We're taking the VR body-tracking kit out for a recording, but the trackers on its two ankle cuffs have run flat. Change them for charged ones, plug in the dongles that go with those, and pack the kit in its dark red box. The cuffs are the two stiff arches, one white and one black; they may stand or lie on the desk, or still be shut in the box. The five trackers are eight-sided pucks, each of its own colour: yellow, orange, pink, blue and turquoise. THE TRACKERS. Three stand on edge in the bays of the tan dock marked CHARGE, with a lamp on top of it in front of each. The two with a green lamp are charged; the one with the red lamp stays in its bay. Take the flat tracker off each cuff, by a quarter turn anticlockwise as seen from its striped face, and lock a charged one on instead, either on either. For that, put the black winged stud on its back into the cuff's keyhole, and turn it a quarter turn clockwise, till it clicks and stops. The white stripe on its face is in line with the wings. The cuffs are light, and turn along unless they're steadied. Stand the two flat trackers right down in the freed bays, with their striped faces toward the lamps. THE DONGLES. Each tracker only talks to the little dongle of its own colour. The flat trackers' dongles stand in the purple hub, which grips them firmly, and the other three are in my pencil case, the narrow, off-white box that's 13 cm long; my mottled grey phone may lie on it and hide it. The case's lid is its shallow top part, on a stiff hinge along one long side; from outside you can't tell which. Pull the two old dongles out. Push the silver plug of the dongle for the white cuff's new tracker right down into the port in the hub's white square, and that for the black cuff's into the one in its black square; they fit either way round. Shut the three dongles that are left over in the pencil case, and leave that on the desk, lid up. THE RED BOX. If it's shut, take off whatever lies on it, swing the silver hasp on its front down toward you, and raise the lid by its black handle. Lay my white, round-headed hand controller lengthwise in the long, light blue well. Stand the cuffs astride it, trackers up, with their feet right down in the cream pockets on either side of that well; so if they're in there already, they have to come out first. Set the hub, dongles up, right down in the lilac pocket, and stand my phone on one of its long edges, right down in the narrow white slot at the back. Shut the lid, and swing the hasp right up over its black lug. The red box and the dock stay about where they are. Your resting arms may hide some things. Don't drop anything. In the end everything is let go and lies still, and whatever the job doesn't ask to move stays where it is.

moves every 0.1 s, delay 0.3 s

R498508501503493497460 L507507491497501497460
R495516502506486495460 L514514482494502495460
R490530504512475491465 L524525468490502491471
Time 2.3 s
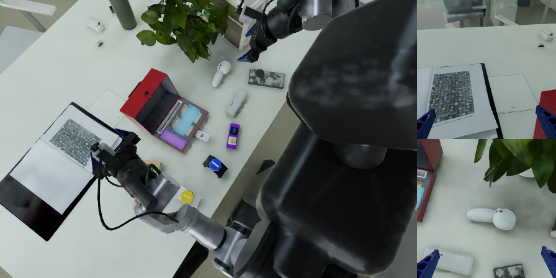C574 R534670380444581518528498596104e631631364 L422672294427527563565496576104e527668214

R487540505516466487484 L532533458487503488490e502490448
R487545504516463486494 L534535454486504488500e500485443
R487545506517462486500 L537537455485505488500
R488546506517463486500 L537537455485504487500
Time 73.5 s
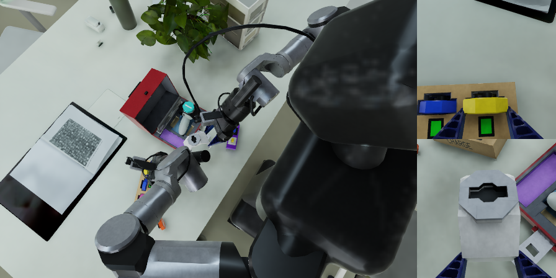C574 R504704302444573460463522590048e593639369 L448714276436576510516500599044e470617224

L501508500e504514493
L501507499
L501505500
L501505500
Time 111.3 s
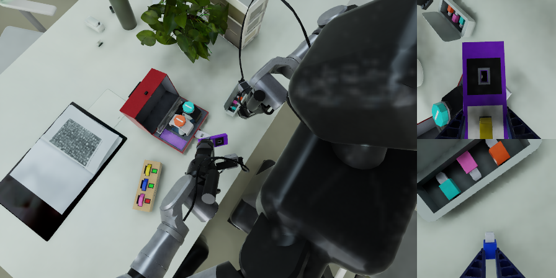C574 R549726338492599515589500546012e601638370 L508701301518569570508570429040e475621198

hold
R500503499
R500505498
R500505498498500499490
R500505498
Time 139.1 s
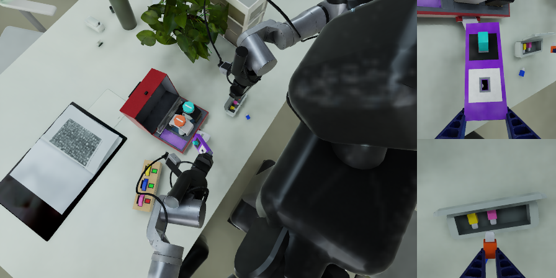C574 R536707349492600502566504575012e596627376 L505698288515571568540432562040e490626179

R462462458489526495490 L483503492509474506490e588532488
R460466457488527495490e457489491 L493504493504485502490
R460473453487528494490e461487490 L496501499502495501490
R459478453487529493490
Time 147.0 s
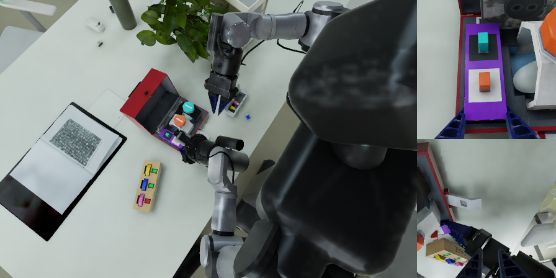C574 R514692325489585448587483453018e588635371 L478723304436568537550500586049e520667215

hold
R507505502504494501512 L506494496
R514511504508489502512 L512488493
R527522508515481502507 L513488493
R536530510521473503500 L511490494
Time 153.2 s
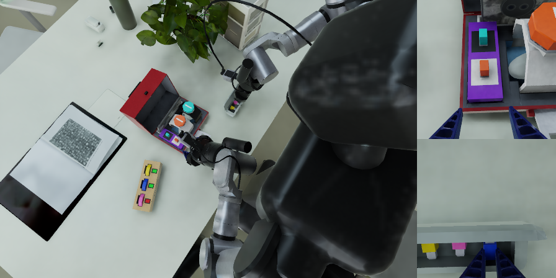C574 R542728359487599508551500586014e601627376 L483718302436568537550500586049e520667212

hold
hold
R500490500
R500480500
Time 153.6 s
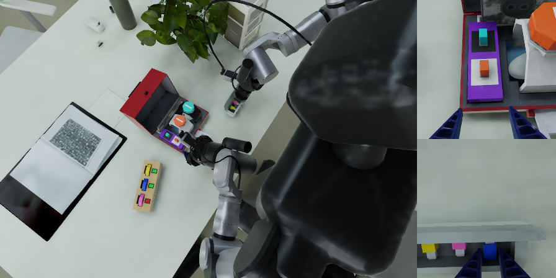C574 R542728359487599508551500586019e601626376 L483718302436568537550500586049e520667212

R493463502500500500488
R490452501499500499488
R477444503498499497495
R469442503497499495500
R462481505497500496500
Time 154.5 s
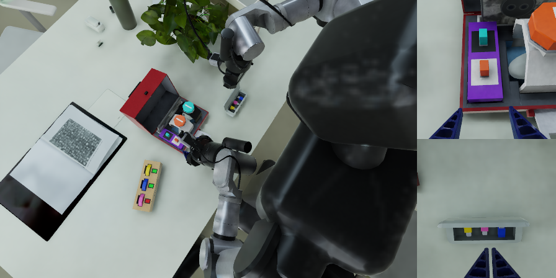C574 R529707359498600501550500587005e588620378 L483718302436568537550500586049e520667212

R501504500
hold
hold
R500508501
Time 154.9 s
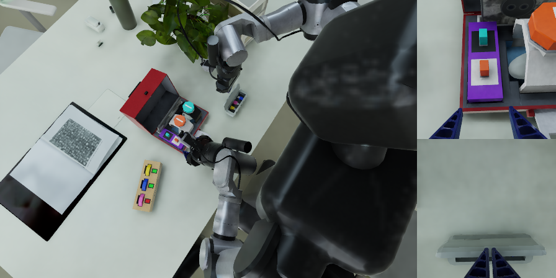C574 R526712359500600500551500586005e583626375 L483718302436568537550500586049e520667212

R500517501
R504518498
R506513497
R510503494
R514495491
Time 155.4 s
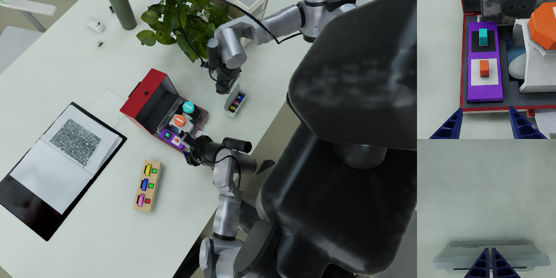C574 R526717359500600500551500586005e583627375 L483718302436568537550500586049e520667212

R516495490
R516499490
R516504490
R516508491
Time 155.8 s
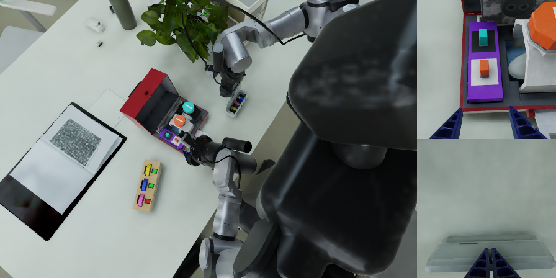C574 R531718356500600500551500586005e586628375 L483718302436568537550500586049e520667212

R513509492
R509510494
R505506497
R502502498
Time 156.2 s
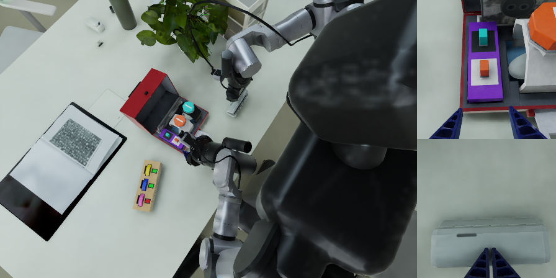C574 R537720352500600500551500586005e590628375 L483718302436568537550500586049e520667212

hold
hold
R500500500
R500501500
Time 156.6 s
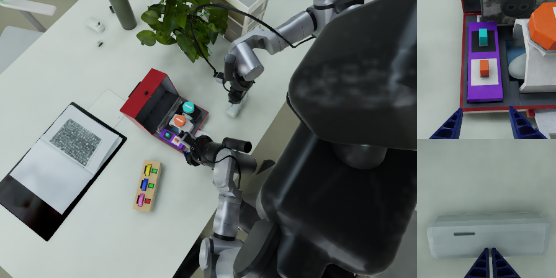C574 R539721352500600500551500586005e591629375 L483718302436568537550500586049e520667212

R500502500
R501502499
R501503499
R501503499
R501503500
R500500500
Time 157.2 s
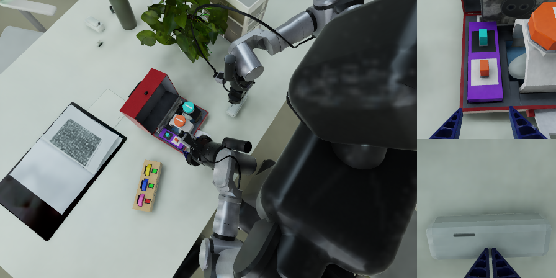C574 R539722352500600500551500586005e591629375 L483718302436568537550500586049e520667212

hold
R500499500
R500498500
hold
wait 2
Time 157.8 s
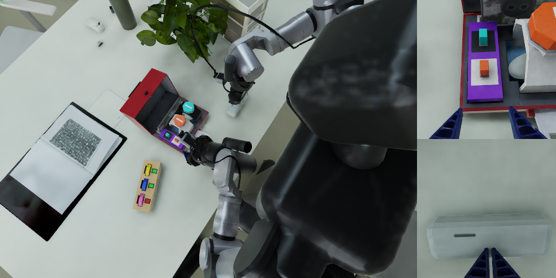C574 R539722351500600500551500586005e591629375 L483718302436568537550500586049e520667212

hold
R499487501500500500540 L494494492
R499476501500500500540 L489488484
R475471499502500504510 L478487467
R453471496504500506491 L471490455
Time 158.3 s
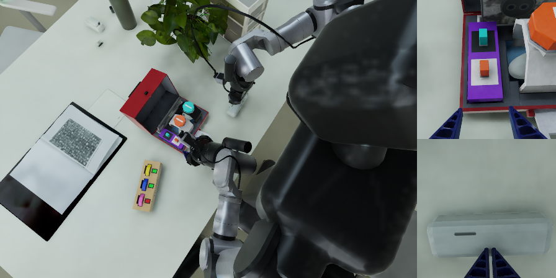C574 R539720351501600500551500586019e590628375 L482717301437568537551500586049e518665209

R439472493504499508492 L470500455
R438475495505499508500 L474509461
R439477496505500508500 L482512472e502488474
R439477495504500508500 L489510483e505494485
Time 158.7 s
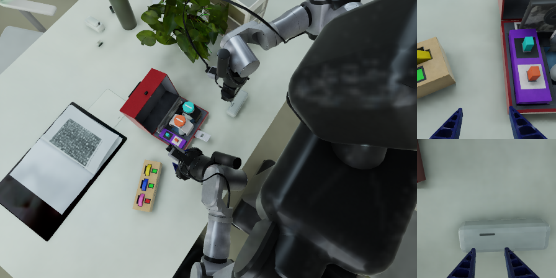C574 R524709350494600504551500586030e582626375 L472714285436568537551500586049e514661196

R439476495504500507500 L496506492
R439476495505500507500 L499503496
R439476496505500508500e462494478
R441477496504499508500
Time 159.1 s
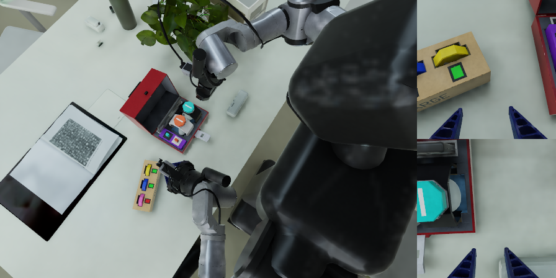C574 R499699347483598510551500586030e565625369 L467717276436568537551500586049e513656188

R441477495504500507500
R439476496505501507500
R444478496504500507500
R451481497504500506500
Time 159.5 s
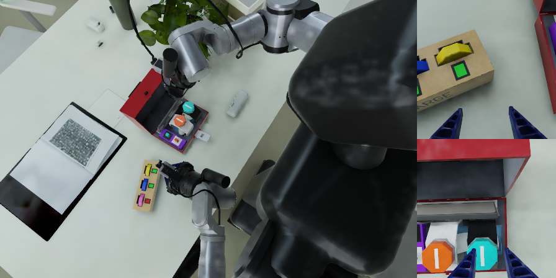C574 R473689344472595516550500587030e550621358 L467718276436568537551500586049e513656187

R466487499503501504500
R478492499502501502500
R491497501
R497499500
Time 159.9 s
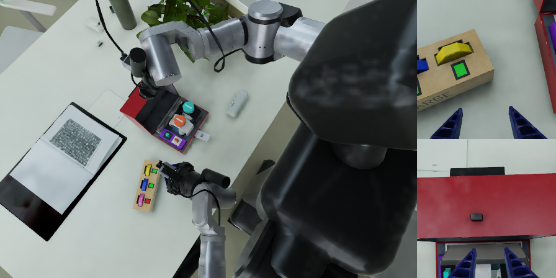C574 R453681342464591521550500587030e538615347 L467718276436568537551500586049e514656187

hold
hold
hold
hold
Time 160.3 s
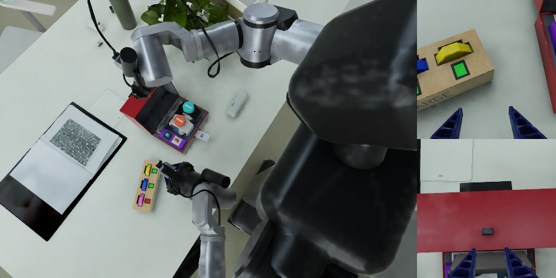C574 R451680342463591522550500586030e536614343 L467718276436568537551500586049e514656187

R497510500500499501500
R494519501
R496522502
R496519503
R498511503499500499470
R501505502499500499470
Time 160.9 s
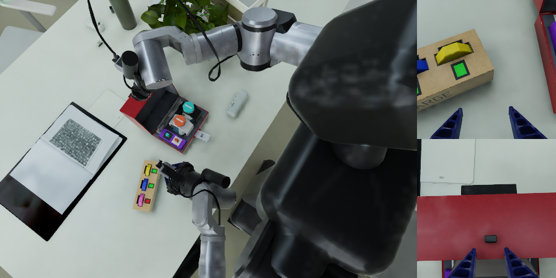C574 R449685342462590521549500587030e536615342 L467718276436568537551500586049e514656187

R500501500500500500484
R500500500500500500487
R500500500500500500487
R500500500500500500487
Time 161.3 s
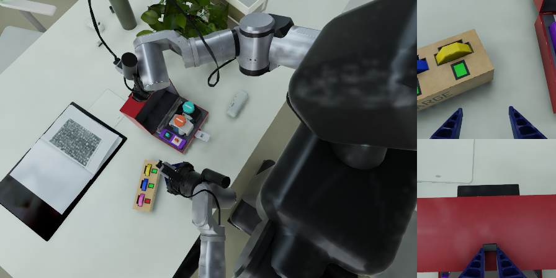C574 R448688343463590521549500587014e535616340 L467718276436568537550500586049e514656187

R508497495501500502490
R516493490502500503490
R524493485502499504490
R527493483503499505490
R529496482503499504490
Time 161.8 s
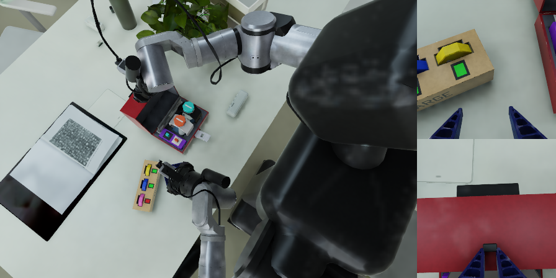C574 R450688342461589522550501587014e537618343 L467718276436568537550500586049e514656187

R530499482503499504490
R529503482503499505490
R530506482503499504490
R530510482503499504490
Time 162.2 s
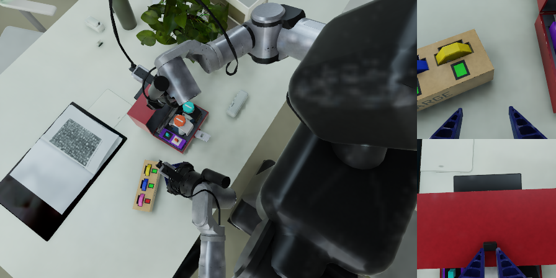C574 R462685335454585526550501586014e545622353 L467718276436568537550500586049e514656187

R529513482502499504490
R529517482502499503490
R529520482502499503490
R529524483502499503490
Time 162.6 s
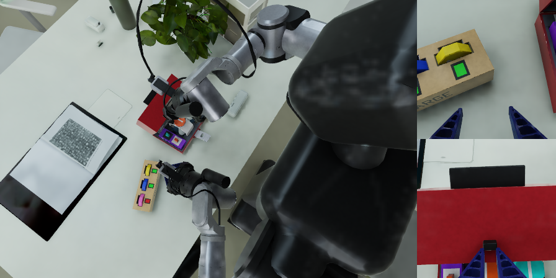C574 R473688329447580530550501586014e551628356 L467718276436568537550500586049e514656187

R528527483502499502490
R526530484503499502490
R524532486503499503490
R521533488502499503490
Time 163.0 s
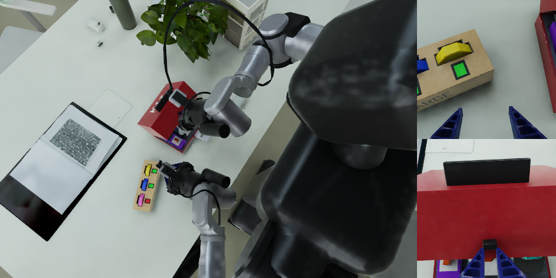C574 R483695323441574533550501586014e555635355 L467718276436568537550500586049e514656187

R518533489502499503490
R515534492502500503490
R512535493502500503490
R508531496503500503490
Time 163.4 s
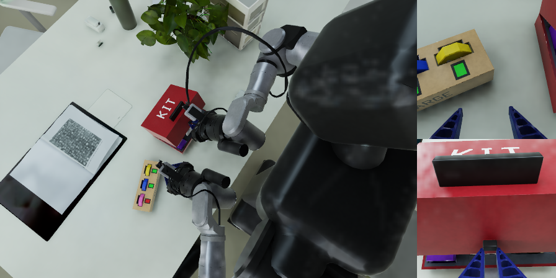C574 R490706319436568536550501587014e559643352 L467718276436568537550500586049e514656187

R505527497503500503490
R503515499
R501505500
hold
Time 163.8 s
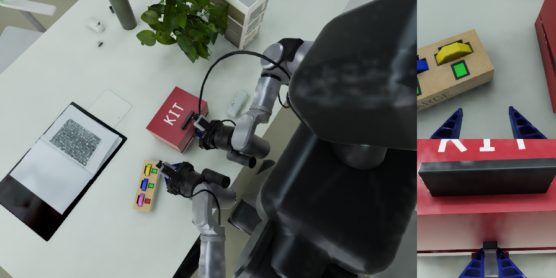C574 R494718317433564538550501587014e562648348 L467718276436568537550500586049e514656187

hold
R501501500499500500514
R501501500499500500513
R501501500500500499510
hold
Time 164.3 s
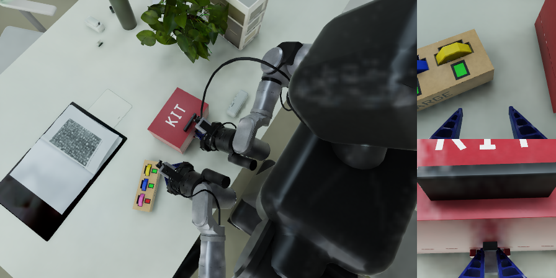C574 R494720317432563538549501587015e563650346 L467718276436568537550500586049e514656187

hold
hold
hold
R508491495499500499482
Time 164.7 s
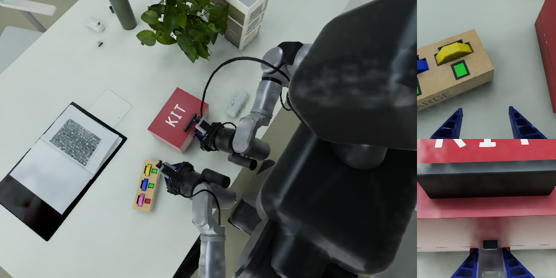C574 R494720317433564538549500587025e563650347 L467718276436568537550500586049e514656187

R517482490498500497482
R528491482491500486492
R535503478485500475500
R521514485488500482500
R507525494493500491500
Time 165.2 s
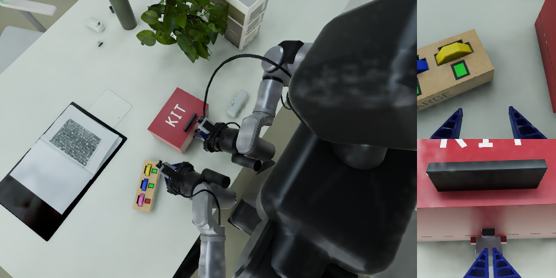C574 R500717314438569536550500587006e564649347 L467718276436568537550500586049e514656187

R501519502498501496500
R500500500500500500500
R500500500500500500500
R504506496
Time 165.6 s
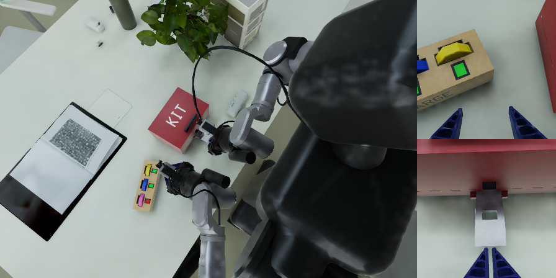C574 R508721308454585525549501587006e564648349 L467718276436568537550500586049e514656187

R504503496
R503502497
hold
hold
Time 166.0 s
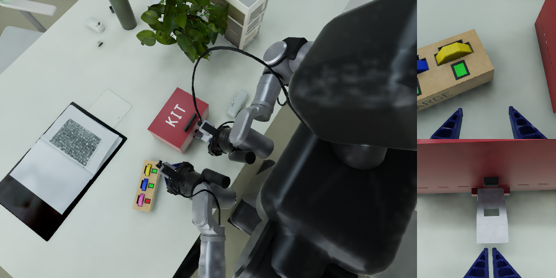C574 R508721308454585525549501587006e564649349 L467718276436568537550500586049e514656187

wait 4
R506503499499500498500
R512506497499501496500
R508511499
R501515500
R494510505
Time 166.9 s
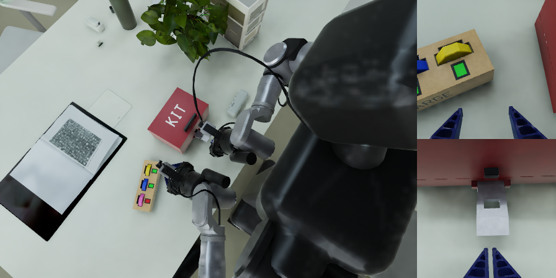C574 R510722307456586525550501587006e565649348 L467718276436568537550500586049e514656187

R489503507
R487491508501500504500
R489483507503500506500
R491481506504500506500
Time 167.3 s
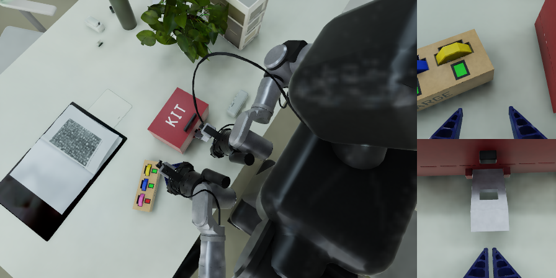C574 R510727307458587524550500587006e565650348 L467718276436568537550500586049e514656187

R490481506504500506500
R488482507503499506500
R486484508503499506500
R484486510504500506500
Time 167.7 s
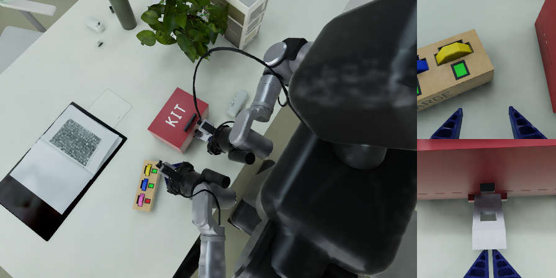C574 R506720310450582529550500586006e564648349 L467718276436568537550500586049e514656187

R484488510504500507500
R485491510504500506500
R487495509503500504500
R491497506502500503500
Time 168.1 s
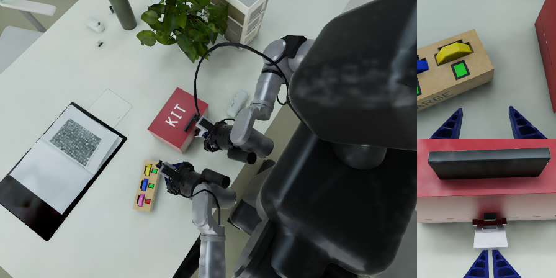C574 R500714313443576532550501587006e563647350 L467718276436568537550500586049e514656187

R496498503
R499499501
hold
R499499501
